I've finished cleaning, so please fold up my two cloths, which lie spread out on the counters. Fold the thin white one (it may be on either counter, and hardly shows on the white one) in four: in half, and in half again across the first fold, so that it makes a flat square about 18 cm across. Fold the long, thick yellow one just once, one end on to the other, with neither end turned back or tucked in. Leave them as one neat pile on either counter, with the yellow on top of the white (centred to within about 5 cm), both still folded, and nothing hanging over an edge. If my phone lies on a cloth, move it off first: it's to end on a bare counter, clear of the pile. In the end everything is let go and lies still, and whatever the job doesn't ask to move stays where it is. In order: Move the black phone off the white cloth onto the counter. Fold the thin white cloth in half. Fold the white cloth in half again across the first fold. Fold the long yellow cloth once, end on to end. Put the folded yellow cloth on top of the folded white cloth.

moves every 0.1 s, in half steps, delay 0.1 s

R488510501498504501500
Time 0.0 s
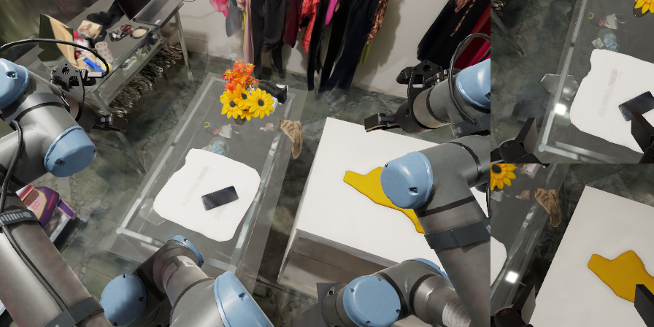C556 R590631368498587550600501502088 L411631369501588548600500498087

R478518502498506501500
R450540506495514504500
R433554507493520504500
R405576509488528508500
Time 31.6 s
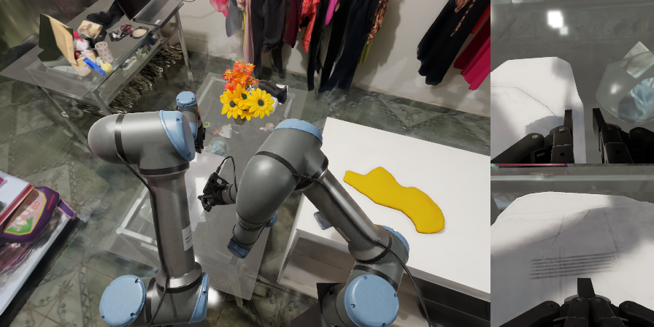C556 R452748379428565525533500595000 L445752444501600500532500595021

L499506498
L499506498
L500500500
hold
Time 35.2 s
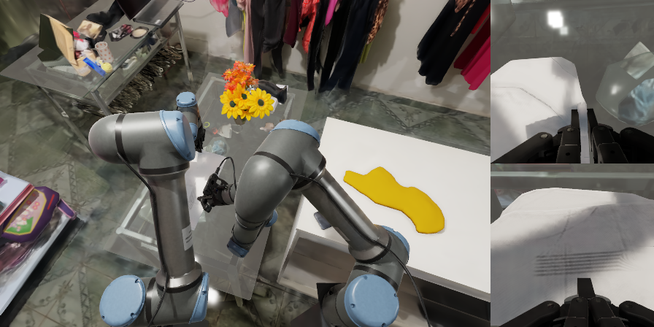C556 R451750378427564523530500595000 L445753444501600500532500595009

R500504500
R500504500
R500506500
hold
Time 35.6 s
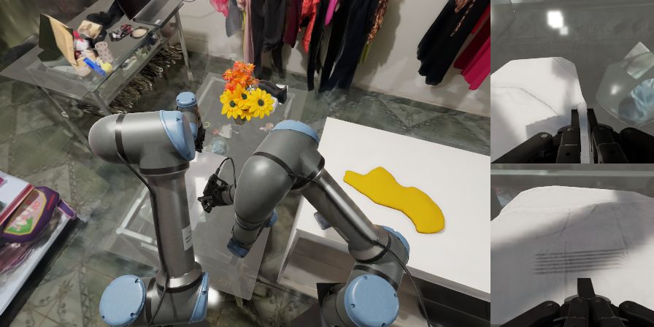C556 R451751378427564523530500595000 L445753444501600500532500595009

R500504500
R500500500
hold
hold
hold
hold
R500502500
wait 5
L499490498
L499478496
L498450492
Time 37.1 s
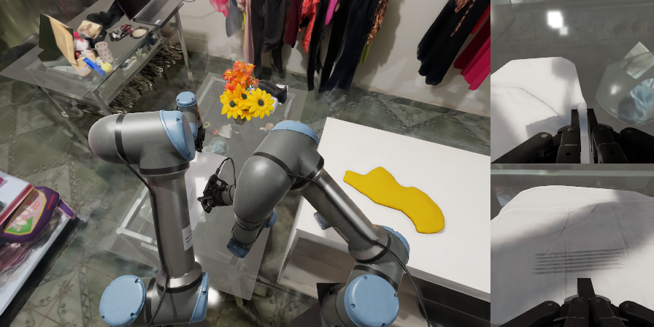C556 R451751379427564523530500595000 L445751444501600500532500595009

L496432487
L493406475
L490396465
L483388449501498502492
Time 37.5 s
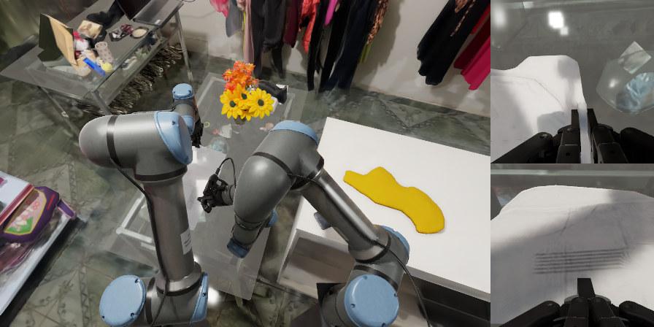C556 R451751379427564523530500595000 L444736441501600500532500595009

L480388437
L474396416502498499492
L471404406
L467422393506498498492
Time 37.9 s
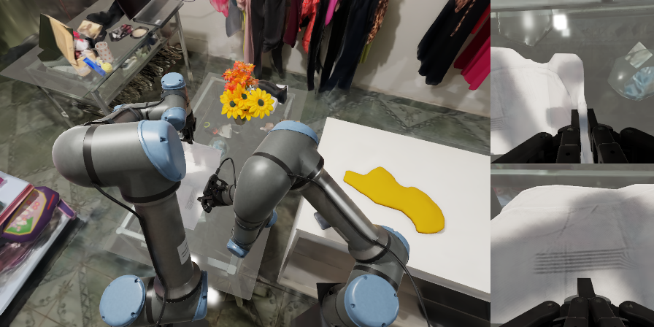C556 R451751379427564523530500595000 L440717427500600501531499595009

L466432389
L463454379506498498492
L462466376505498496492
L461490370505498496492
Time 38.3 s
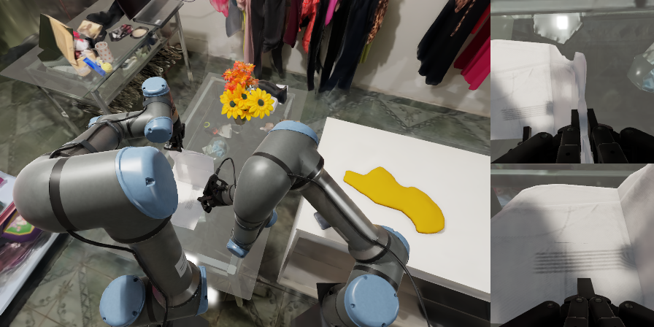C556 R451751379427564523530500595000 L434707406501600504530496595009

L461502370506498498492
R512492497 L462526374506498498492
R523484493499502496500 L462538376506498498492
R549460484495502491500 L463560386506498498492
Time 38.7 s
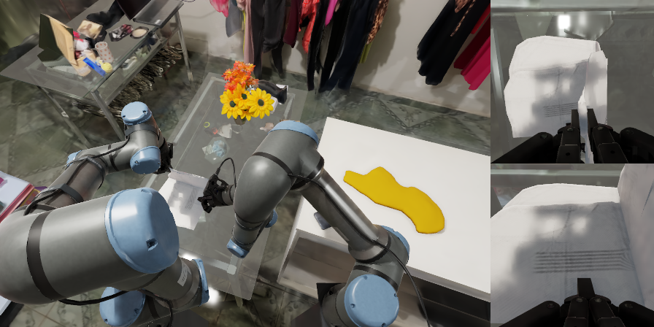C556 R452750378427565523530501595000 L427710383502600508528492596009

R565442481494504487500 L465572392506498498492
R590418474494504485500 L470590402506498498492
R602410471493506483500 L474598410505500496492
R613406474493506481500 L480606429
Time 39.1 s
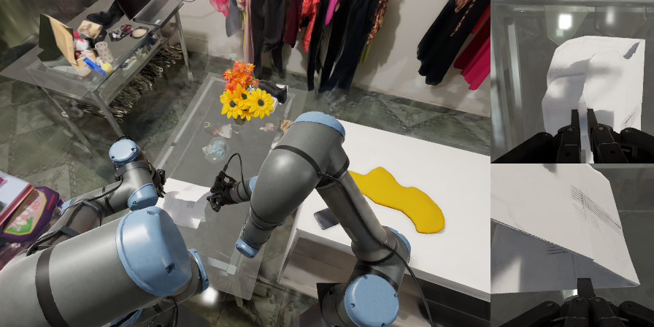C556 R467738373434572521533502595000 L421724364503599512527488595009

R615410480491506482500 L483608440503500497492
R623422494493506481500 L488602460
R628432503491506482500 L492592471
R636444517493506481500 L496566485
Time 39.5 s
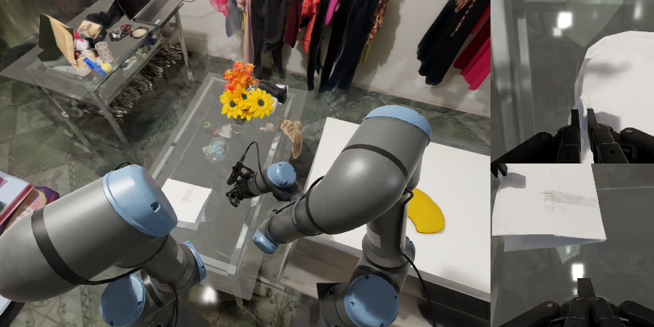C556 R489724371445581520536502593000 L418743356504599514527486595009

R638448525491506482500 L499546488
R641452528493506481500 L500520494
R641452528493506481500 L501510498
R641452528493506481500 L500500500500500500527
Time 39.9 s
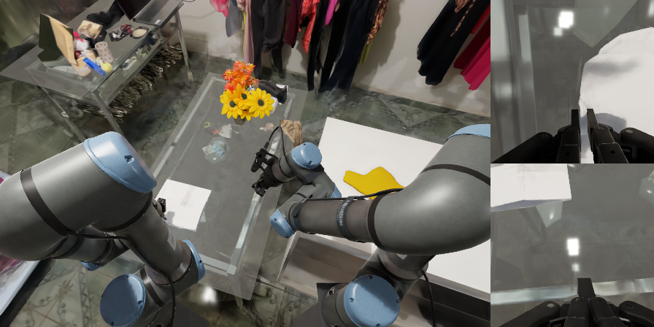C556 R514716376456588517540503591000 L418748355504599513527486595009

R640452531491506482500 L500500500500500500527
R640454531491506482500 L499492498500500500527
R642458530493506481500 L501482498500500500516
R644470530493506481514 L498456499
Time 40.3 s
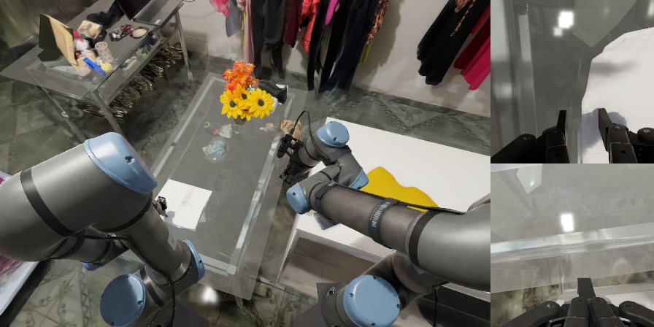C556 R539708381467594513544503590000 L418747354504599513527486595036

R644478531493506481512 L496436499
R646490531493506481526 L487404504
R648496530493504481514 L481386507
R648502530491506482527 L471364515500504500500
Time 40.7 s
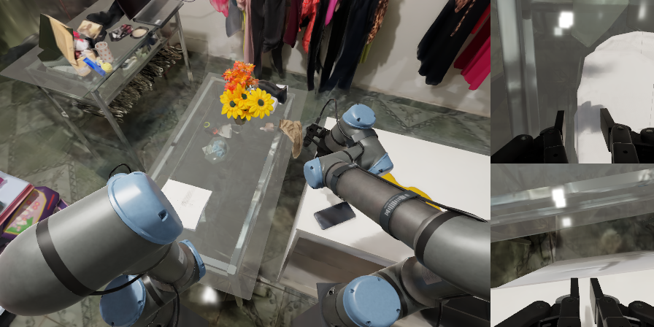C556 R566705386479597509548502588024 L416732355504599513527486595036

R648502530491506482516 L467358516498506501500
R648502530490506480528 L461350517497512503500
R650502530492504479516 L459348516495516504500
R635512528493506481528 L454344513495520504500
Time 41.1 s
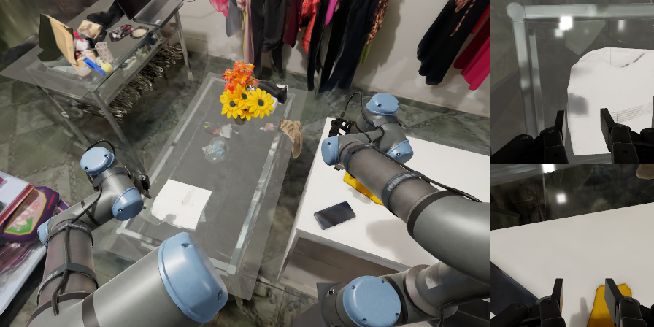C556 R593706392491600503551501586052 L410706358504599511534488593036

R623522523494506485516 L454344513495520504500
R588548516495504489515 L453346511495520504500
R566566512496502493500 L454346513495522504500
R531580506 L453346511493522504500
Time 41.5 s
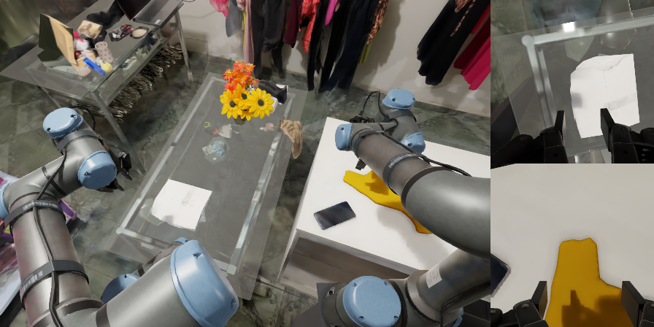C556 R610713396499600500553500585069 L401677360503600507546492589036

R517582501 L454346513493522504500
R502564499 L454348513493522504500
R502546499 L454348513494522502500
R501518498 L458362512494518502500
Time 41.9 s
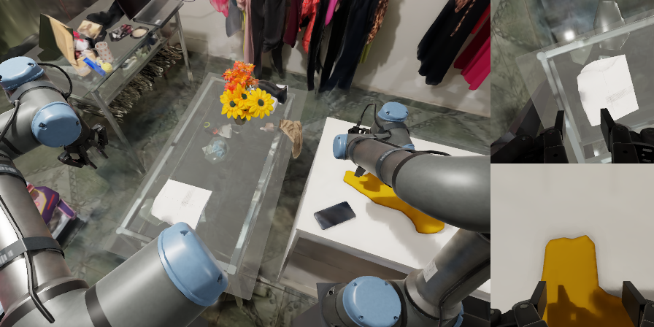C556 R612725396500600500553500585070 L393649363501600503558497581036

R501508498 L463378509494516502500
L474416505497512503500
L482442503496510501500
L492476502
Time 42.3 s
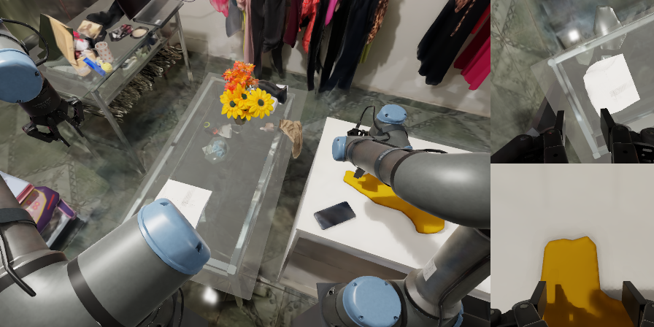C556 R612726396500600500553500585070 L388632364500600501565499576036

L494490502
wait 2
R500502500
R498504501
R498506501
R498508501
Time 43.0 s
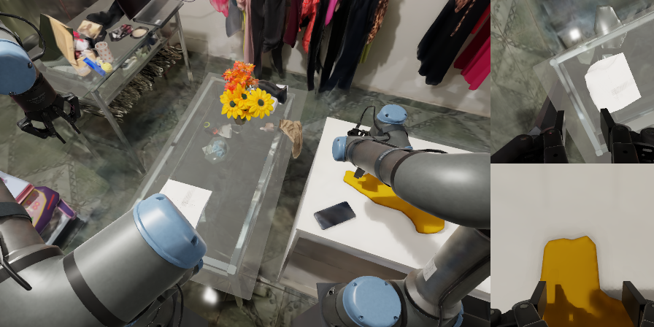C556 R612726396500600500553500585070 L387630364500600500565500576036

R498508501
R499508502
R499508502
R499506502
